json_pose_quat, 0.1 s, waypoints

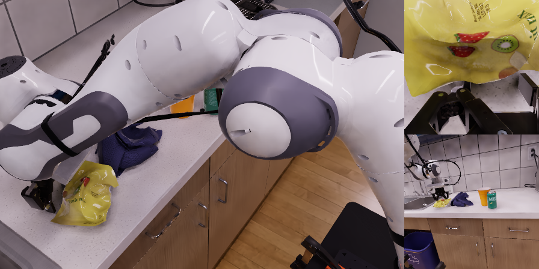R 677 168 197, -2 -1 -100, -33 94 0, 61. Camera 93 427 949, 43 -56 -71, -79 -61 0
{"arm": {"position": [0.677, 0.168, 0.197], "rotation": [0.010, 0.167, -0.986, 0.002], "gripper": 0.061}}

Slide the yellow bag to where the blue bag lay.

{"arm": {"position": [0.649, 0.169, 0.198], "rotation": [-0.001, 0.251, -0.968, 0.002], "gripper": 0.060}}
